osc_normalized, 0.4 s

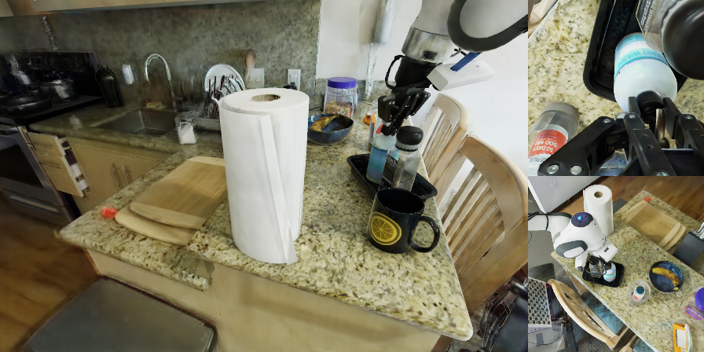R 543 -12 152, 20 -5 -98, 21 98 -1, 26. Camera 248 589 388, 69 -50 -52, -60 -80 -3

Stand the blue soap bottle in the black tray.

[0.004, 0.001, 0.002, 0.002, -0.004, -0.003, -0.02]
